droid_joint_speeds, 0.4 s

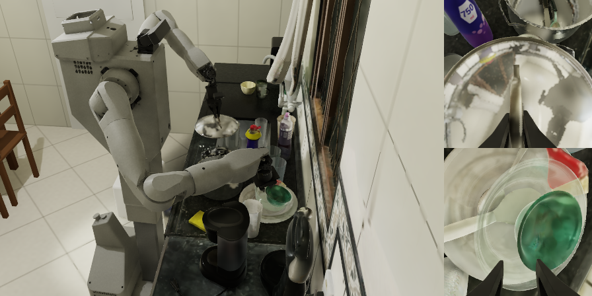R joints -54 -49 67 94 10 -10 69, 609 -152 152, 10 32 -94, 86 44 24, 30. L joints 58 102 -86 -139 53 28 22, 324 276 230, 29 -51 -81, -88 -48 0, 13. Camera 646 -1518 1281, -14 81 -56, 99 16 0

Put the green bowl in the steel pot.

[0.00, 0.02, 0.01, -0.02, 0.01, 0.00, -0.01, 0.66, 0.00, 0.00, 0.00, 0.00, 0.00, 0.00, 0.00, 1.00]
